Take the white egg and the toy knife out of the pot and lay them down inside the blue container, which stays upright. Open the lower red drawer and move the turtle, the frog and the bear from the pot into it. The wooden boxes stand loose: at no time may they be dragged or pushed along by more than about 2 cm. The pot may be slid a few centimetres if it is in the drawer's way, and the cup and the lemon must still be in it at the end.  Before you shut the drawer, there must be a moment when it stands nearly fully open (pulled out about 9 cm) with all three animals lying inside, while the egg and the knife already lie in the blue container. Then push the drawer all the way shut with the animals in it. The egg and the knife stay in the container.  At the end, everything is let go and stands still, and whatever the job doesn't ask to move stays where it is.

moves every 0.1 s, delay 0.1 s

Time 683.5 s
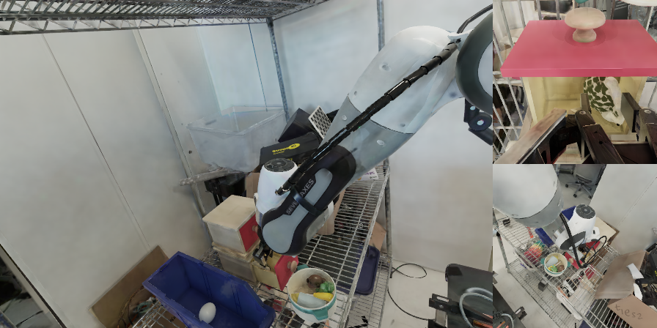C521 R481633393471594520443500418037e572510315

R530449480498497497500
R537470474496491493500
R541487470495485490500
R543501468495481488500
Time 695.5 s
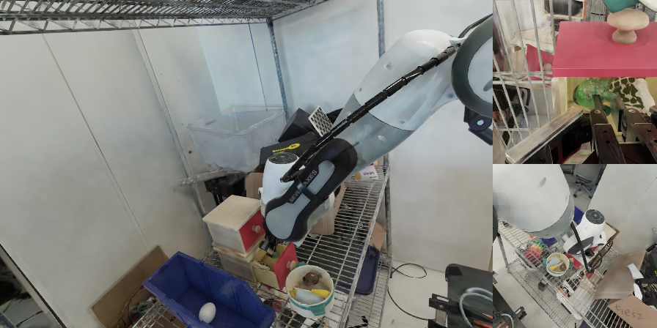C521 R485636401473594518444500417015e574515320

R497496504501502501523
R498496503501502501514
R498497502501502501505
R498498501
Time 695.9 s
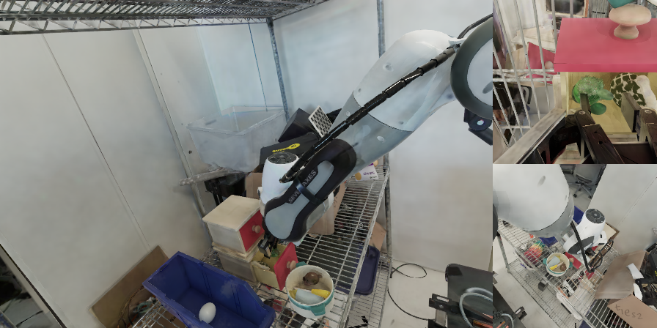C521 R485635401473594519443501418038e574515320

R499498500
hold
hold
hold
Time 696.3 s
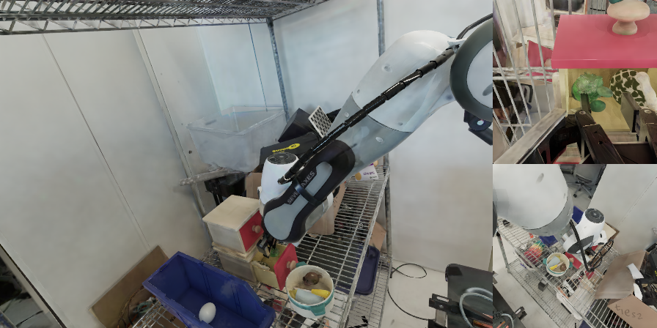C521 R484635402472594520442501418037e573515319

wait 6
R505487496
R509474493
R519457485
R529444477
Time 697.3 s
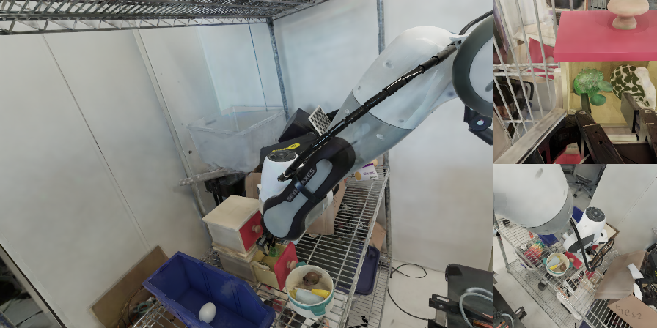C521 R484632402472594521442501418037e574512319

R538455465496500496500
R543471456493501493500
R545488449491502490500
R544501446490503489495
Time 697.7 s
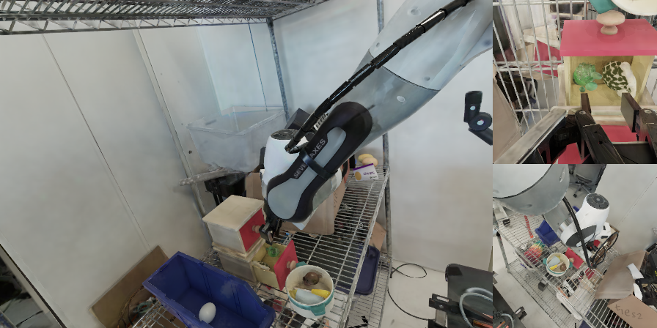C521 R491620396474594520442501419037e579500313

R542506446490503488495
R540508448490503487500
R531504461493502490500
R530503464493502490500
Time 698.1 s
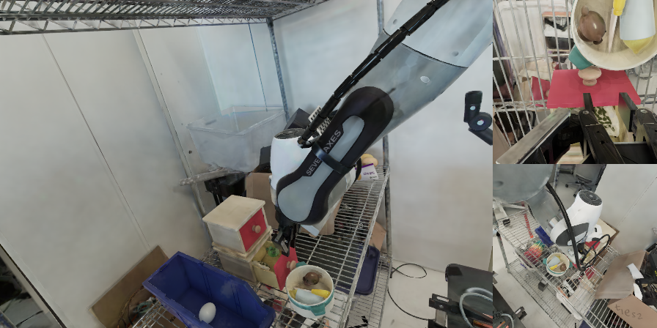C521 R500622383483598512439499421032e581493309

R530502466494502491500
R530503466494502490500
R527502468494502491500
R523500474496501492500
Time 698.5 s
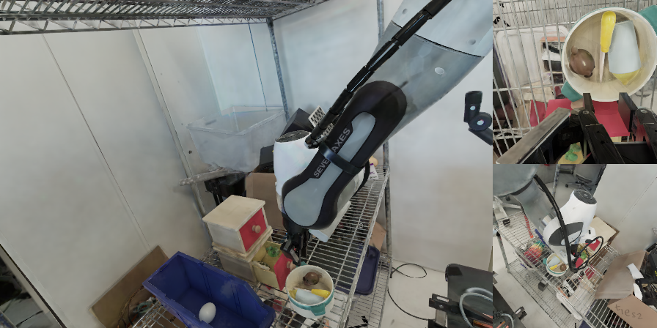C521 R506624375490599506437498422032e582490306

R520499478496501493500
R519499481497500494500
R518499483497500494500
R516499484497500494500
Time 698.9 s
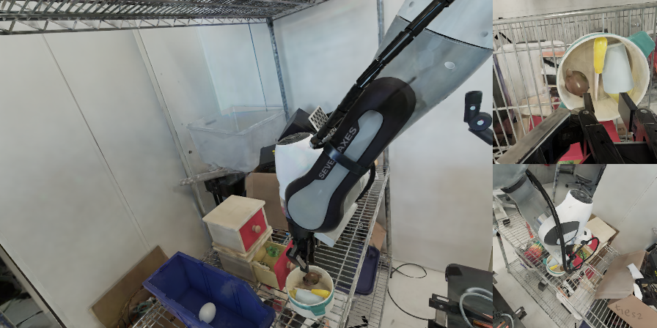C521 R510625370494600503436498423032e583488304

R515499485498500494500
R514498485498500495500
R514498485498500495500
R513498488498500495500
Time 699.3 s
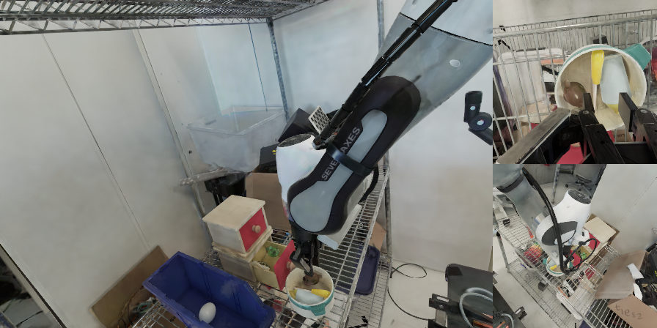C521 R512625367496600502435498424032e583488303

R512497490499500495500
R510497493499499496500
R509497493499499496500
R509497494499499496500
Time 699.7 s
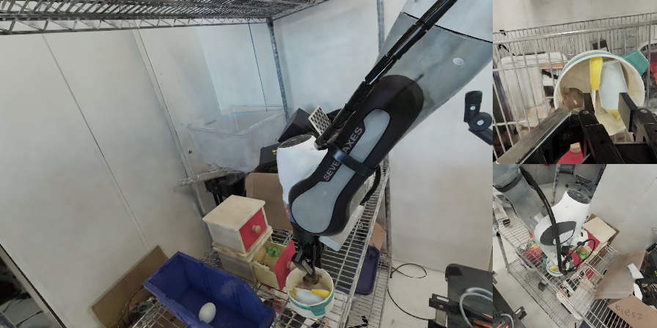C521 R512626366497600501435498424032e583487303

R509497494499499496500
R507496496500499497500
R505497497
R503498499
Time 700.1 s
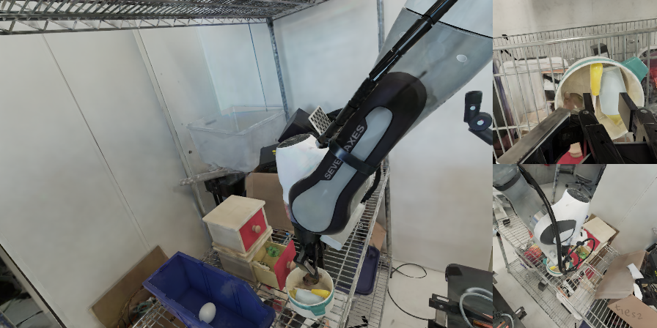C521 R514625364499600500435499424032e584487302

hold
hold
hold
hold
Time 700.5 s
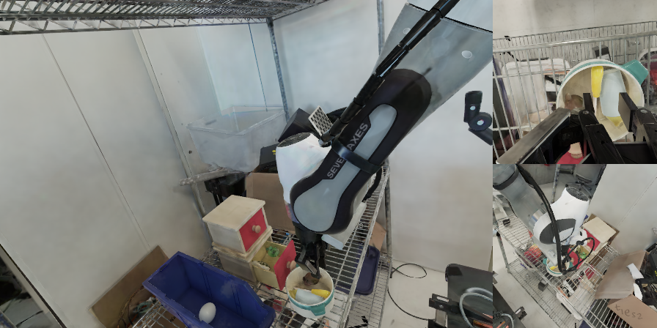C521 R515624364500600500436500424032e584486302

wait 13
R498515501
R498528501
R497537502
R495540504
R494530506
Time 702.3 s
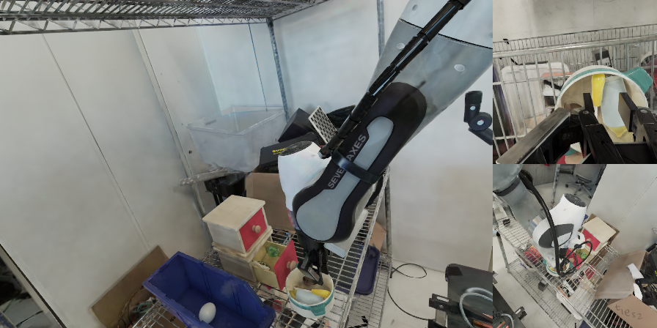C521 R516630363501600499436500424032e582488304

R494525507
R494519507
R494514506
R494513505
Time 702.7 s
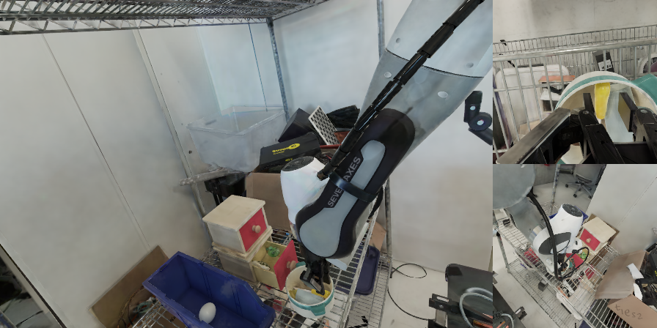C521 R516638363501600499436500424032e579493307

R495513505
R495513505
R496511505
R496511505
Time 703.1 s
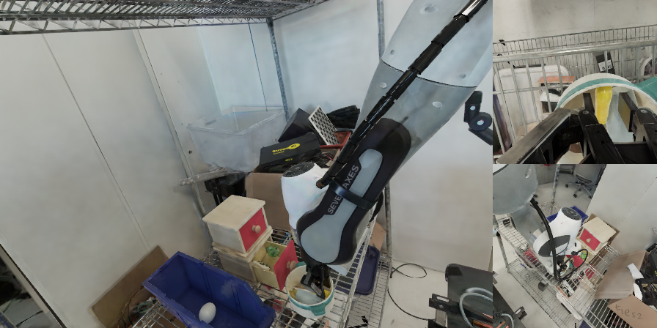C521 R515641363501600499436500423032e578495308

R496510504
R496511504
R496509504
R496506504
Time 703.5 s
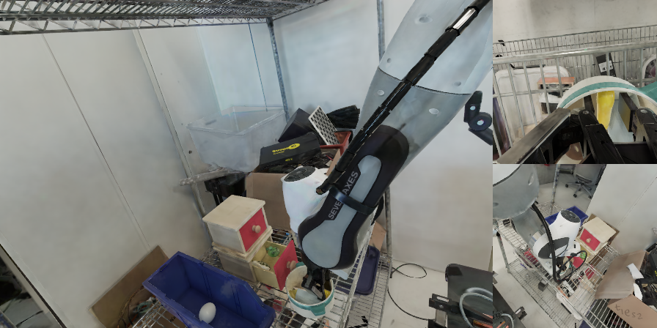C521 R516643363501600499436500423032e577496308

R496506504
R496506504
R496506504501501501468
R496506504501501501468
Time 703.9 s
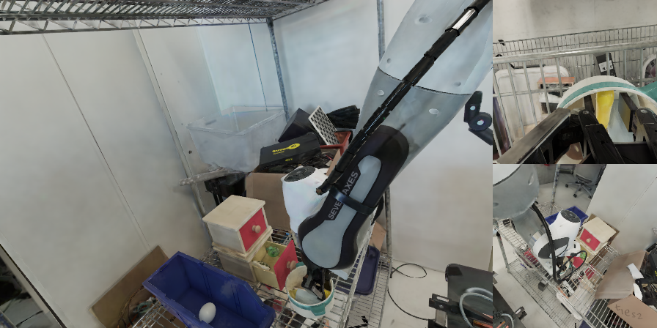C521 R515643363501600499436500424031e577496308

R497506503501501501470
R499507503501500501480
R499506502501500501486
R499506502501500501486
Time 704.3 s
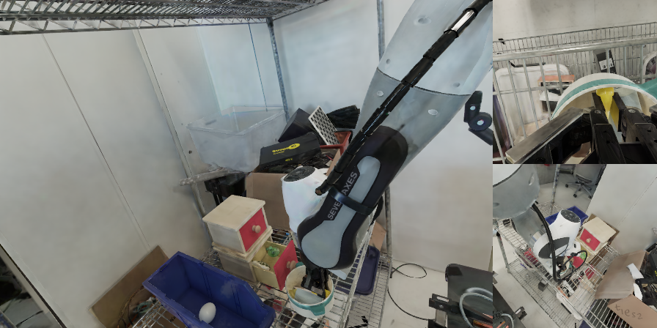C521 R515643364500600499435500424015e577496309

R499506502501500501486
R499506501
R500506501
R500506501
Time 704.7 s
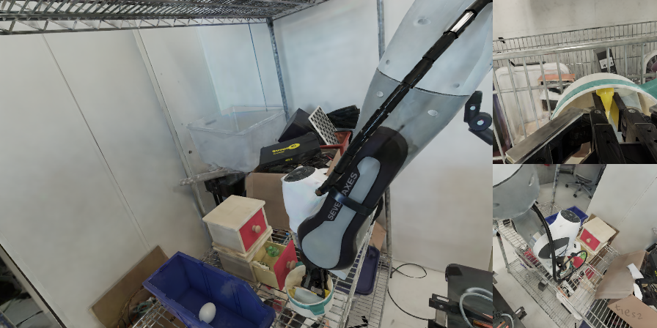C521 R515643364500600500435500424015e577496308

R500506500
R500506500
R500506500
R500506500
R500506500
R500506500
R500506500
R500506500
R500506500
R503494498
R505483496
R506465495
R506448495
R502428492
R499415488500499501490
R501431485
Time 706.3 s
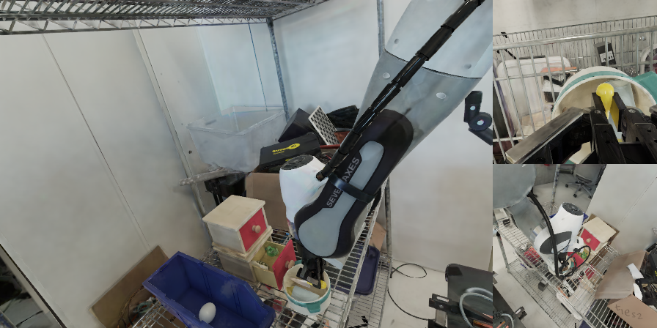C521 R513634366499600502435501424015e580492306

R492434479500499502490
R485438474500499502490
R475450470500499503490
R469460469501499503490
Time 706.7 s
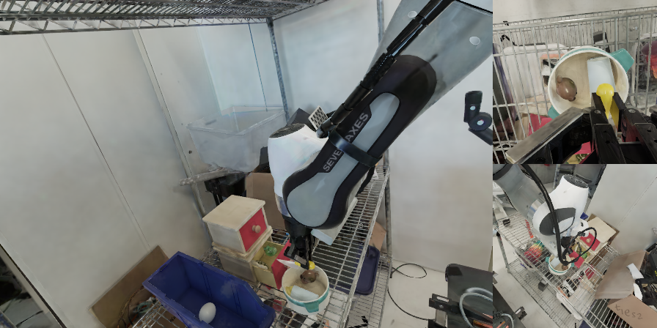C521 R507616364495600505436501423015e584484299

R466469469501499504490
R478480477
R476485481501499502490
R471487484501499503490
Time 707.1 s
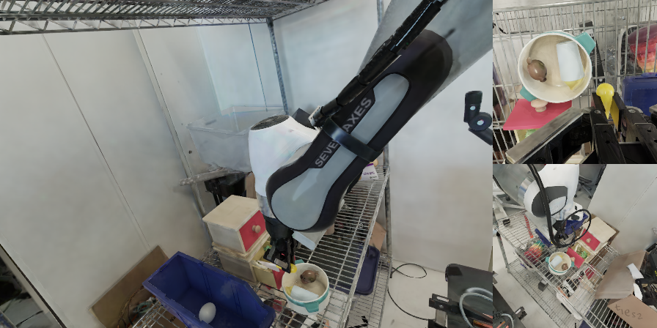C521 R496609357491599507437500422015e584482294

R463488484502499504490
R469491487502499504490
R466496488503499504490
R463500490504499505490
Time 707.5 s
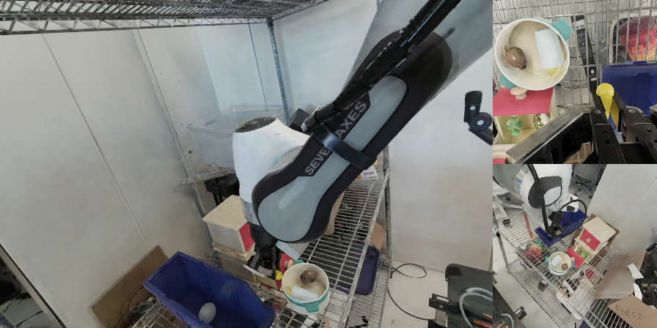C521 R487607352488599509438500422015e581482293

R456502490504499506490
R466502492503499505490
R465505494504499505490
R463508497505499506490
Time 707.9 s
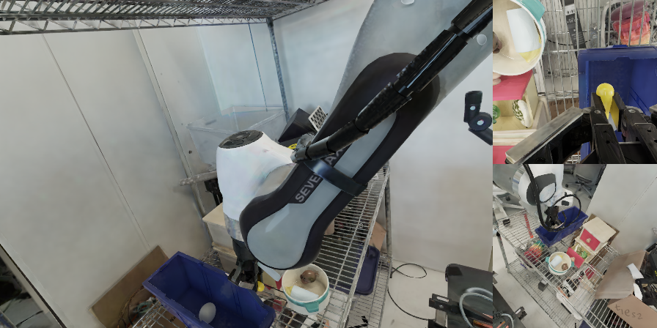C521 R476609348483598513439499421015e577486292

R458511497505499506490
R467508498504499505490
R470516500503500504490
R473523502504500504490
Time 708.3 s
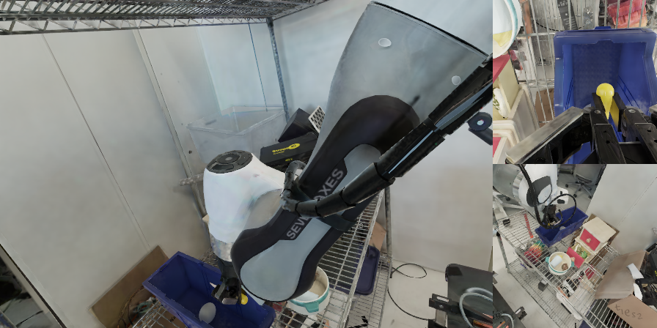C521 R466613346477596517439500420015e571491293

R477522504503500504490
R483530505502500503490
R489535506
R493529508
